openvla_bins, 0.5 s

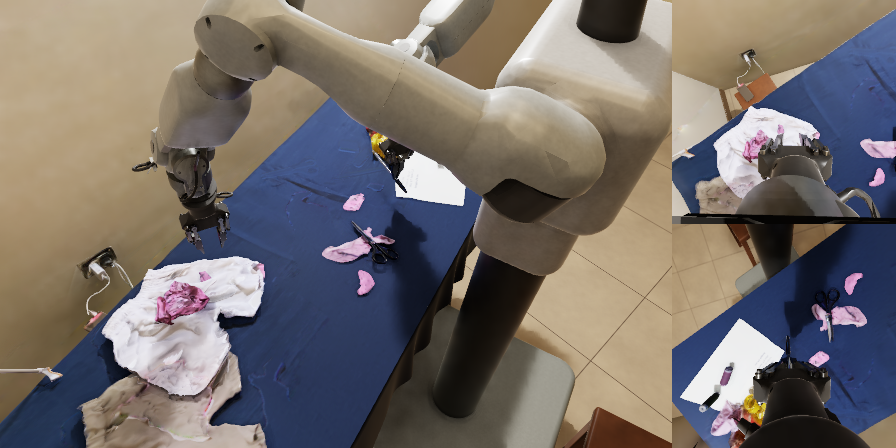R 144 -116 1243, 0 65 76, -89 34 -29, 6. L -258 48 1066, -5 61 79, 90 -32 30, 39. Camera 935, 0 -66 -75

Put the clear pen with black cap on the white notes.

209 99 156 130 193 201 0 214 85 171 142 178 190 138
